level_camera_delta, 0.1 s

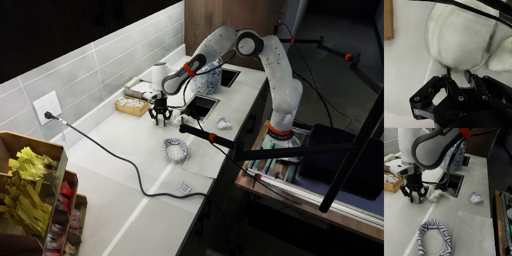R -163 907 1188, -3 99 -17, 100 1 -9, 40. Camera 928, 1 62 79, 100 -2 0

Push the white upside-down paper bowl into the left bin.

R498501544499514499499
